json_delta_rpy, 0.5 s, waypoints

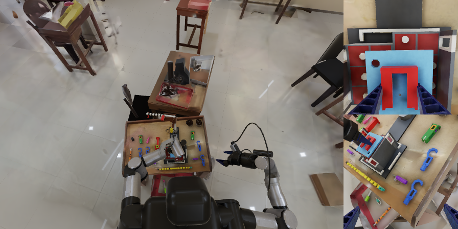R 341 -313 227, 41 66 -63, 57 -72 -39, 103. L 431 -3 98, 25 -1 -97, 0 -100 1, 44. Camera 51 19 1338, 50 -1 -87, -4 -100 -2

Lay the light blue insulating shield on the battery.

{"right": {"position": {"x": -0.1, "y": -0.1, "z": -0.3}, "rotation": {"roll": -0.1, "pitch": 0.0, "yaw": 0.0}}, "left": {"position": {"x": 3.9, "y": -0.3, "z": -7.0}, "rotation": {"roll": 0.3, "pitch": -0.8, "yaw": 0.2}, "grip": 0.00}}
